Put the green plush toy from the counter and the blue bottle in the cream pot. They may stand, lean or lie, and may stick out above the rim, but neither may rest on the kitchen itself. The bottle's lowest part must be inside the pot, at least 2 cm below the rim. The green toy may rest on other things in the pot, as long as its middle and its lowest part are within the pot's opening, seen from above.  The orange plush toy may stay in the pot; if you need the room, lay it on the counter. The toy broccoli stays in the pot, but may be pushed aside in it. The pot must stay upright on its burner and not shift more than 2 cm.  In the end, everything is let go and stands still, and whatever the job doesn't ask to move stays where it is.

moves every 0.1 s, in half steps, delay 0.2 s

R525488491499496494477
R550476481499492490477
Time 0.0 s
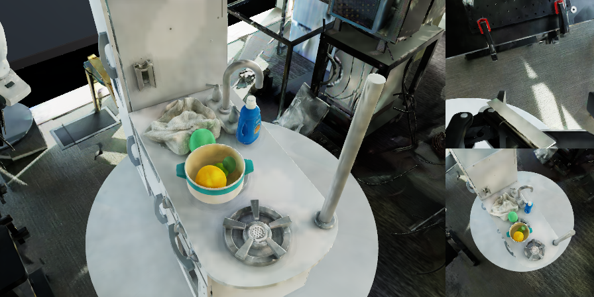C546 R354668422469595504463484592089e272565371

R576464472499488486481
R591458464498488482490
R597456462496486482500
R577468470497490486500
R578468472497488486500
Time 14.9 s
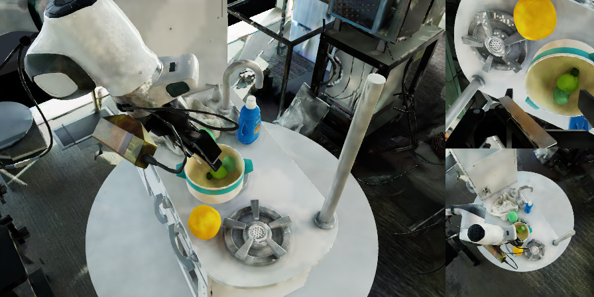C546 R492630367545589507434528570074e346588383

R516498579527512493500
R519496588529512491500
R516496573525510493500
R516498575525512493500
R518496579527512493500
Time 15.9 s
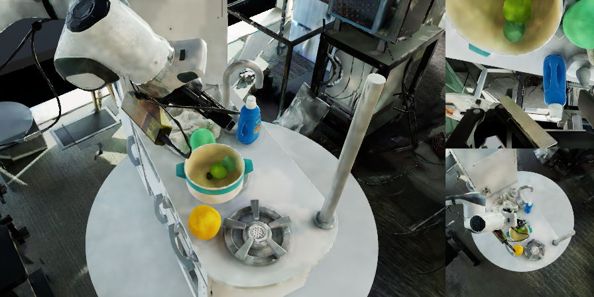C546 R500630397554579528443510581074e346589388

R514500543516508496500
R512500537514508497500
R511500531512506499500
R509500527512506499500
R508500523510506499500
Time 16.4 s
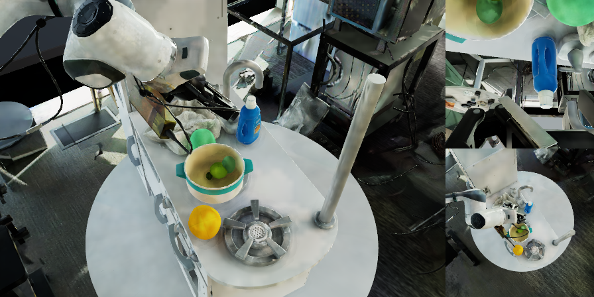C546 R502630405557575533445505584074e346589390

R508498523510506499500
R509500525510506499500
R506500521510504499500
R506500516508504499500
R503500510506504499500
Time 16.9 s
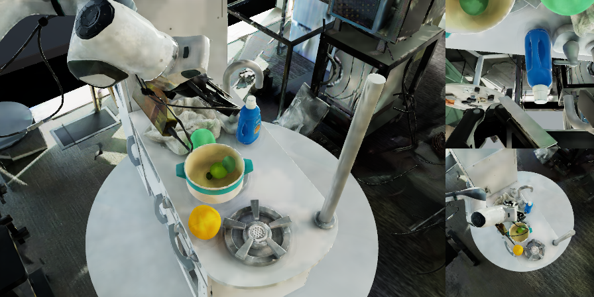C546 R503630409559573535447502584074e347590391

R503500506
R503500506
R501500506
R501498506
hold
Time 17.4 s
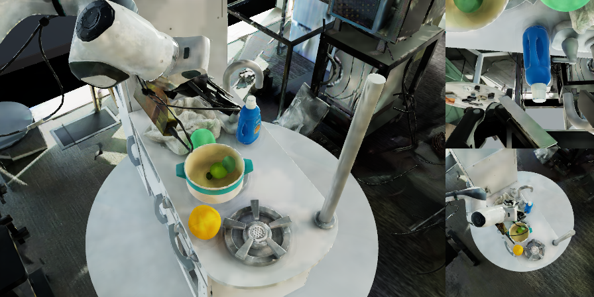C546 R504630410559572536447501585074e347590391

hold
hold
hold
hold
R515518507500496500500
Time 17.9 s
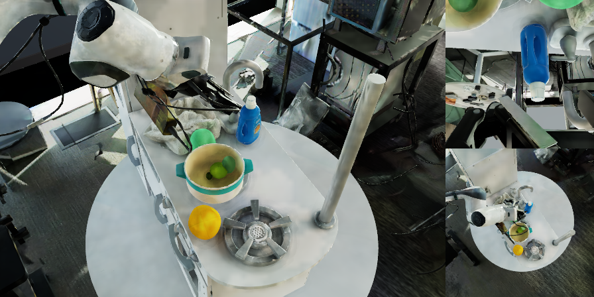C546 R504630411559572536448500585074e347591391

R529538513500494500500
R547558523498492500500
R561568530498492500500
R557552522498492498500
R555544522498494498500
R552536521
R546526519
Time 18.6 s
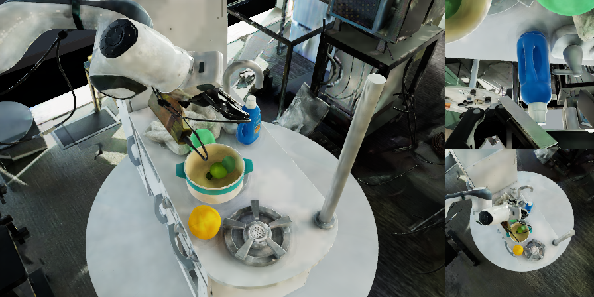C546 R509641415558573537446499584074e353598392

R538522518
R527516511500496500460
R519508506500496500460
R510502503500496502460
R506498501500496502460
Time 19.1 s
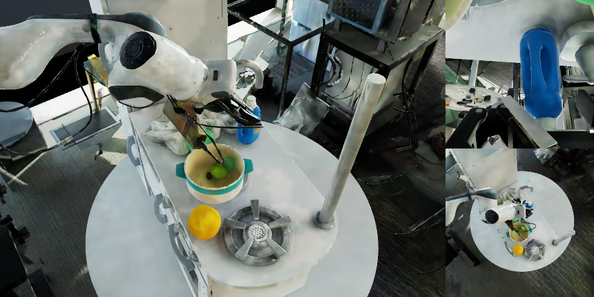C546 R516646418559572537446500584066e359608393

R502498502498496502460
R500498502498496504460
R500500502498496504460
R502498500498498502460
R501474492498502500460
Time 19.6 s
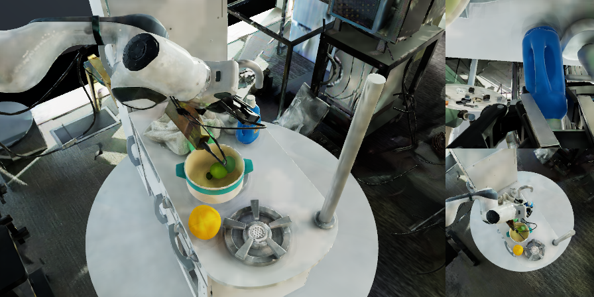C546 R516647418558572538445500584040e360610392

R499450488498506500490
R492412481498512500490
R487384473496516500490
R475376454496526502490
R465378437496534502490
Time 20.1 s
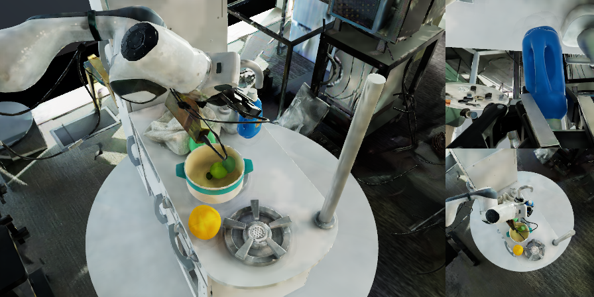C546 R517639417560571537448499585040e360611392

R456410424496542504490
R447446413497544506490
R448478429499536506490
R446498425498536504490
R441508418500540502490
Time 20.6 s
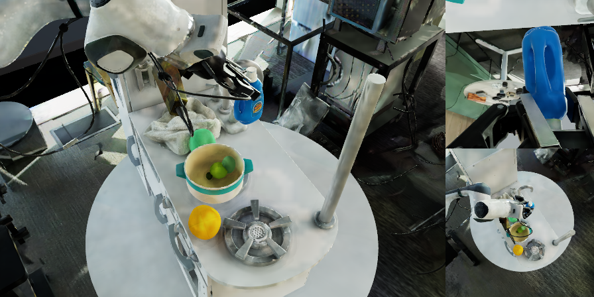C546 R515620406566571523467500594040e356602392

R445510431500534502490
R438510426500534502490
R433508420500538502490
R439506432500532500490
R437506432502532500490
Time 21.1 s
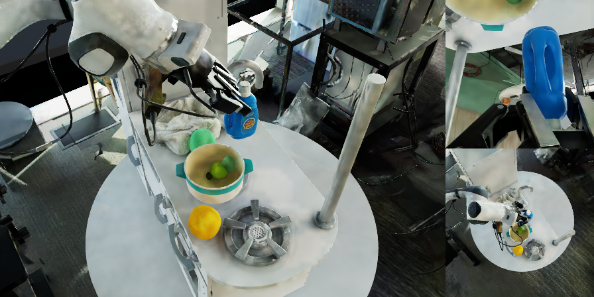C546 R510620393569572507489501599040e349593394

R439506434502530500490
R439506434502530500490
R449504453502522500490
R452504461502518500490
R456504466502516500490
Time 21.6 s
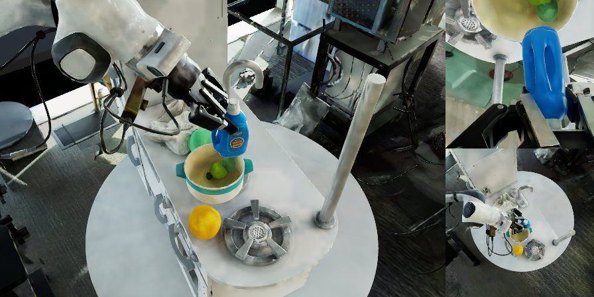C546 R505620380569572493509501600040e344588396

R458504466502516498490
R461504470502514498490
R461504474502510498490
R463502476502510500490
R463502476502508500490
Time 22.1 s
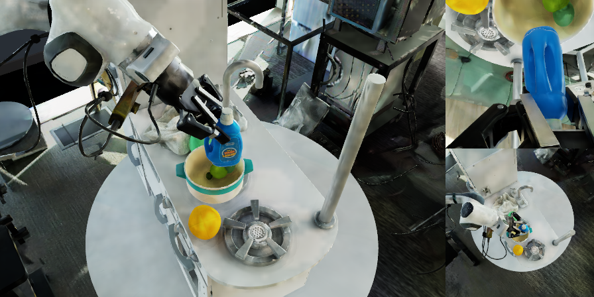C546 R502621375568572486520501598040e342586397

R464500478502508498490
R464502482502508500490
R467502487
R469502493
R471502495
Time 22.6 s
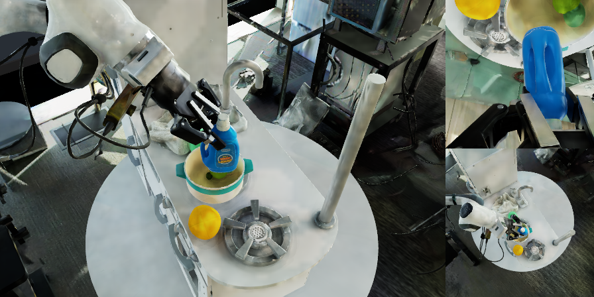C546 R500621371567572482525501597040e341585397

R471502495
R473506495
R475516491
R481526490
R489528489
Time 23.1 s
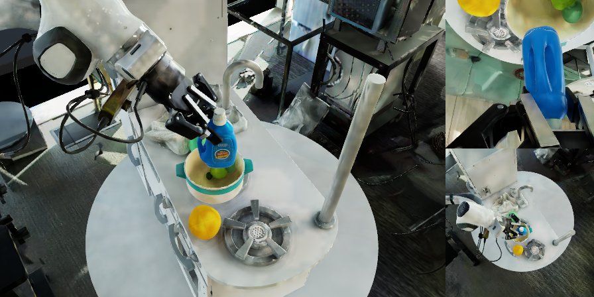C546 R499618371568571482526500597040e338583398

R497522494
R502512498
R504502500
R506496499
R506494499
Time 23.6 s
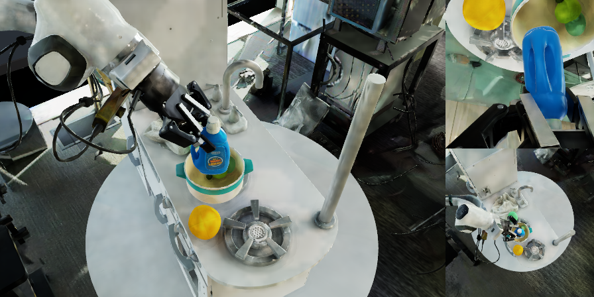C546 R496622370566573482526500597040e337581397

R506496499
R506496499
R506496499
R506496499
R506496497
R504500498
R504502498
R504504496
R504504496
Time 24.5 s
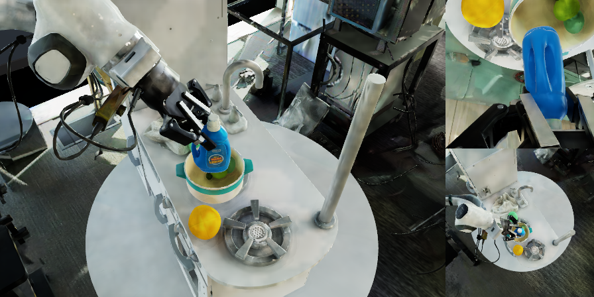C546 R496621370567572482526500597040e337581397

R504502496
R502502498
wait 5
R500522500
R504544498
R502568500
R502582500
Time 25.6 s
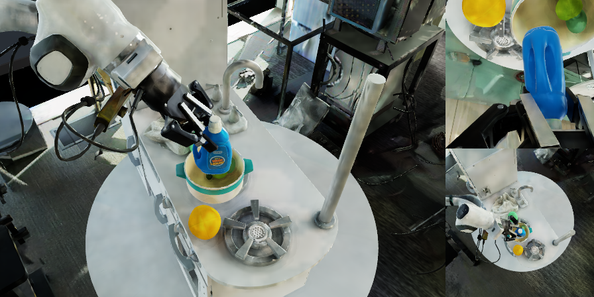C546 R497622370567572481526501596040e338582397

R502580504
R501572506503498494490
R499554508503498494490
R497540508505498493490
R495526509506498495532
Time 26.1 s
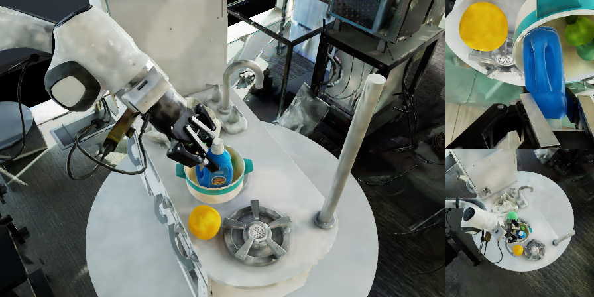C546 R498635369565573479527503596040e340585399

R495516509506496495532
R495508509506496495532
R495504509506498495524
R495504509506498495515
R495504511506498495506
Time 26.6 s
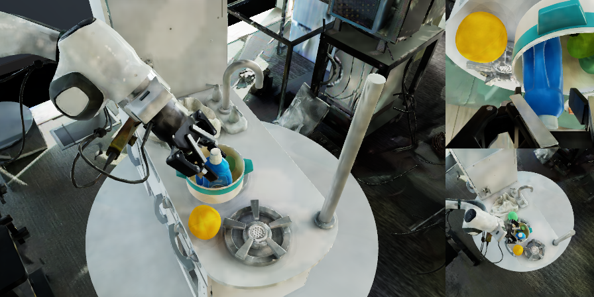C546 R498639369565573479527503596060e341586399

R477486514506498495500
R460468518506498495500
R433448535510504501500
R411432549515512509500
R412450561524522516500
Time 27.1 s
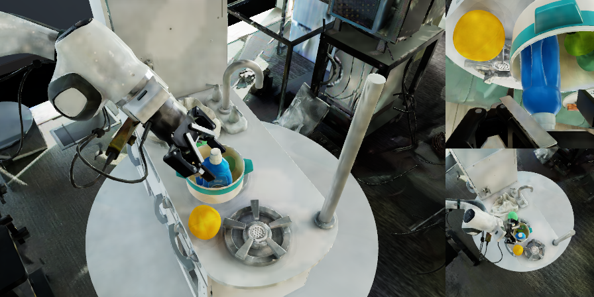C546 R497637370567572480526502596071e339584399

R420474567530530521500
R442502560533536523500
R459518552531540525500
R477522547527540525512
R491520549527542523512
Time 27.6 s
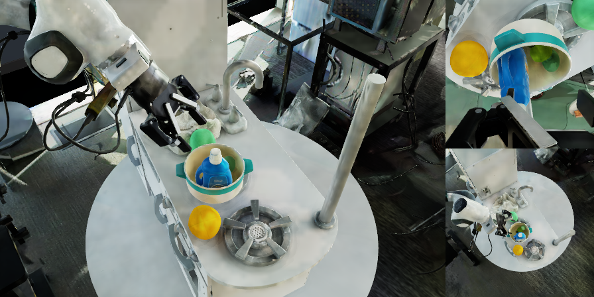C546 R486630382558580485539490592071e331578401

R501522552526542521510
R508524554526542521500
R509526551526542521500
R511526551526542521500
R511524547524540522500
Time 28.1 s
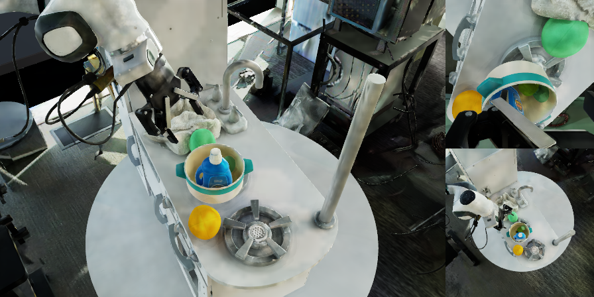C546 R482635392542590490560481578083e335582404

R510520543522536520500
R512516537518532516500
R510510523511524511500
R508508519509520509500
R504508520509520509500
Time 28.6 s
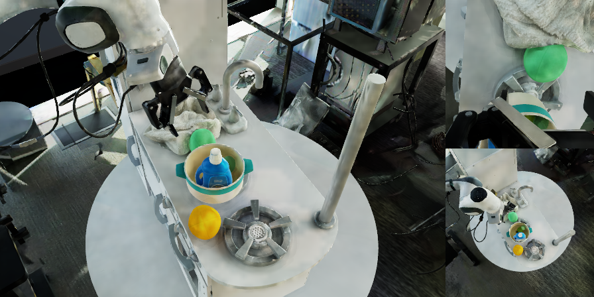C546 R483639400530595497575478562083e343590404

R502508522509520511500
R502508522509518511500
R502508520509518511500
R502508520509518509500
R501506514505516508500
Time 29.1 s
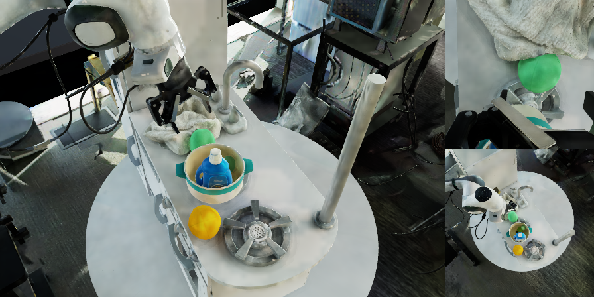C546 R483641404526597501581478555083e347594403

R501504510503512506500
R499502506501510506500
R498502504500508504500
R498502504500508504500
R496502504500508504500
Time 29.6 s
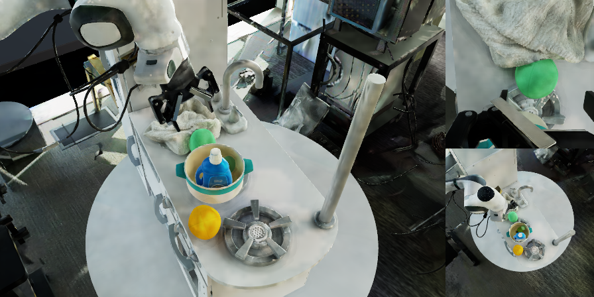C546 R484642405524597503583478551083e350596403

R498502504500506504500
hold
hold
hold
hold
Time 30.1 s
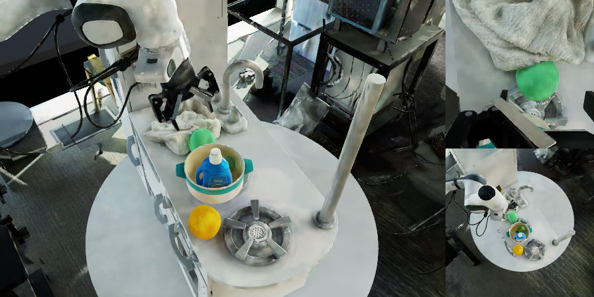C546 R484642406522598502585480548083e351598402

hold
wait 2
R504522498
R510544495
R517570494
R525588493
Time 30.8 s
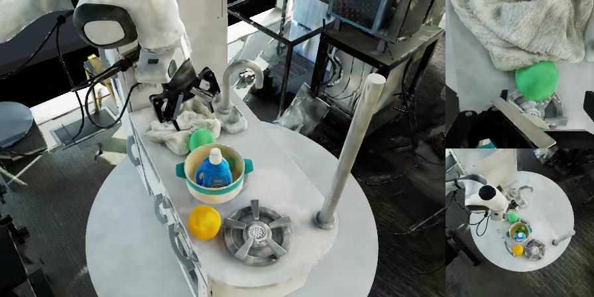C546 R484643406521598502586480548083e352599402

R528586495
R524578496
R518556498
R514540499501498494500
R510522499501498494460
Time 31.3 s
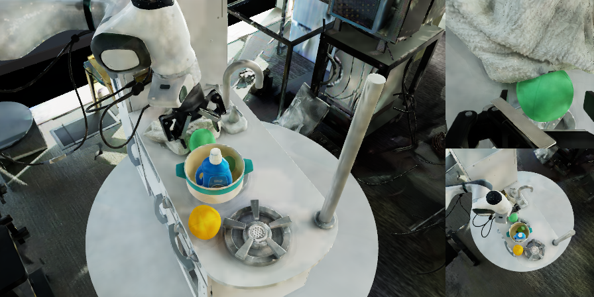C546 R487657405520598502587482547083e354603403

R506512497501496494460
R504506498500496496460
R502504498500496496460
R502504498500496496460
R502504498500496496460
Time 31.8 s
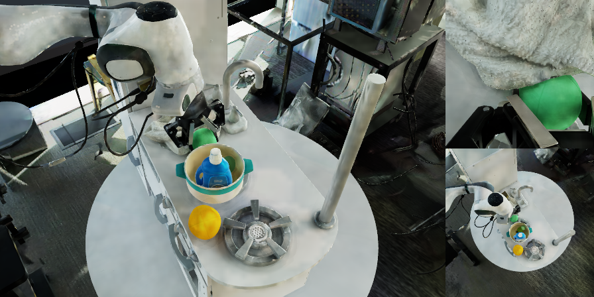C546 R488661405520598502587481546057e355605403

R500504500500496496460
R498502500500496498460
R497474492
R498444482
R500398478501504492490
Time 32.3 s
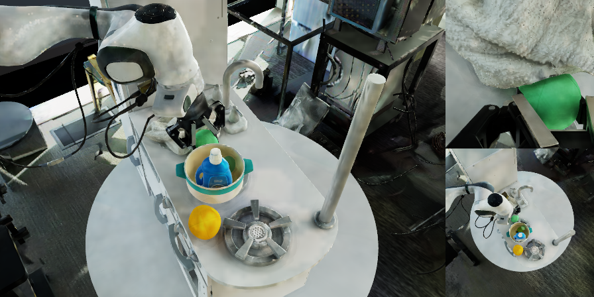C546 R489661405522597502586480548053e354604404

R501358474503510486490
R505348449502518484490
R507354431502524484490
R506406425499524490490
R507454429498522496490
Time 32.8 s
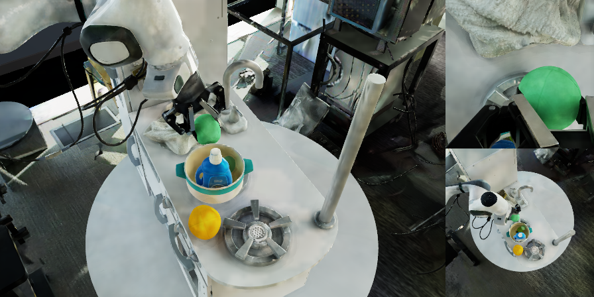C546 R491643400531595503585471544052e352599401

R506488443496518502490
R508502457496516502490
R509502467496512502490
R509502473496512502490
R510500477496510502490
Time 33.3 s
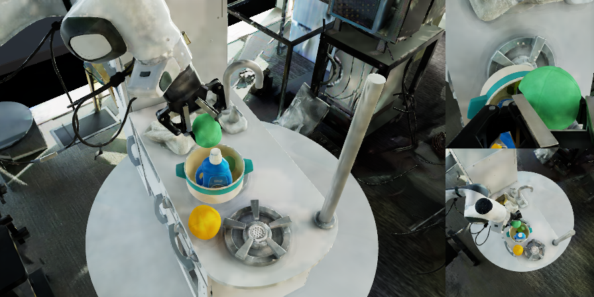C546 R492635389535594501587467536052e351597397

R512498477496510502490
R512498479496510502490
R512498479496510502490
R509498485496508502490
R507498491496508502490
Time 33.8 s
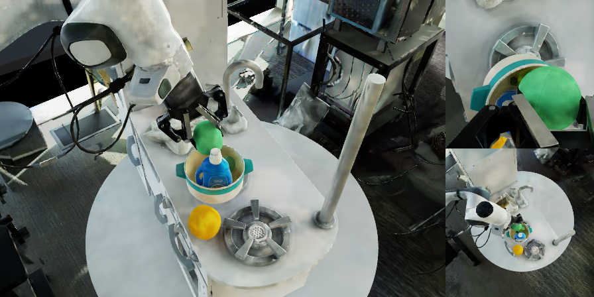C546 R493636384535594500588467534052e352597396

R506496497496506502490
R506496499496506502490
R506496499496506502490
R506496499496506502490
R506494499496504502490
R506486501
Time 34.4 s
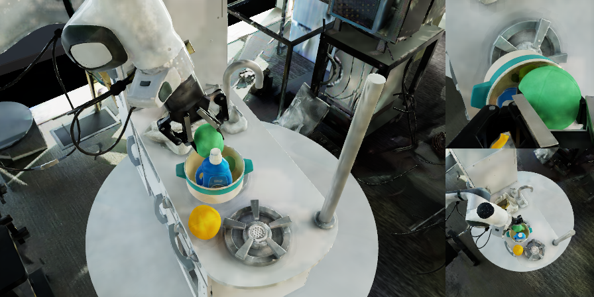C546 R493637383534594499589468532052e353598395

R507480505
R505478508
R503482508
R500490504
hold
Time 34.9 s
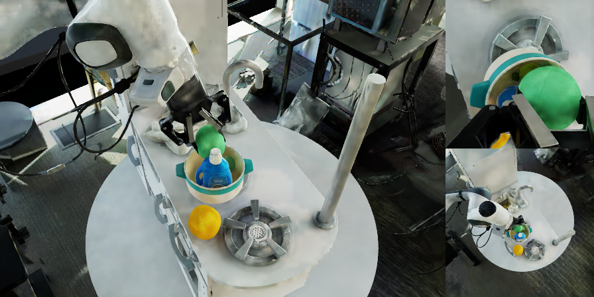C546 R494636383533594497590469531052e355601394

R500502496
R500504496
R498502498
hold
hold
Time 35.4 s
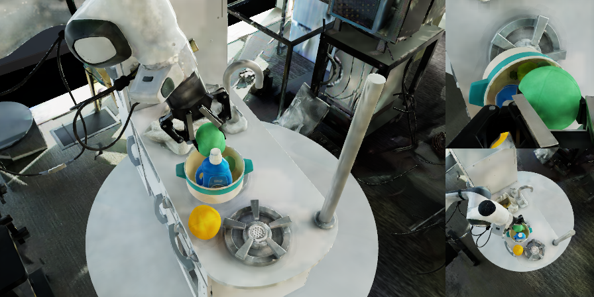C546 R494635383534594496590469531052e355601394

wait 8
R500514500
R502528496
R503538494
R505542491
R505534491
R505526493
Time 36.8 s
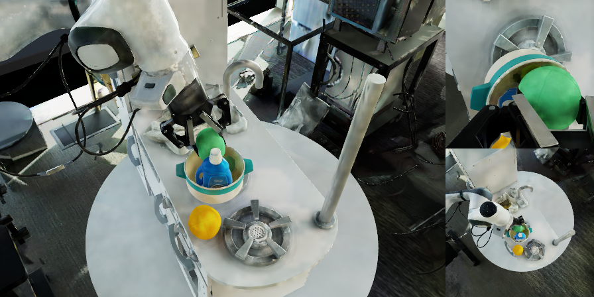C546 R494640382533594496590470531052e355601395

R504514496502500496516
R504506498502500496516
R502502500502498496516
R502496500502498498511
R500494500
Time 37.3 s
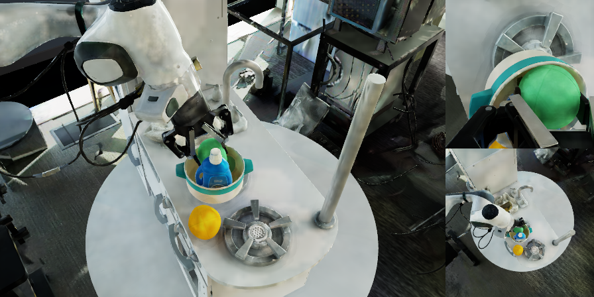C546 R494645381533594496590470531062e355601396

R500494500
R492470501
R482446502
R470412503
R456390505
